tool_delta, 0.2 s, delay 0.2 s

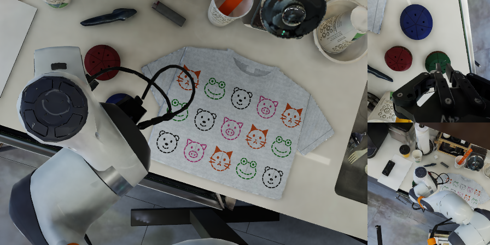R -109 734 37, -9 99 5, -63 -2 -77, 17. Camera 1010, 15 99 1, 99 -15 0

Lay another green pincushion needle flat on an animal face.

R459504511498492480501
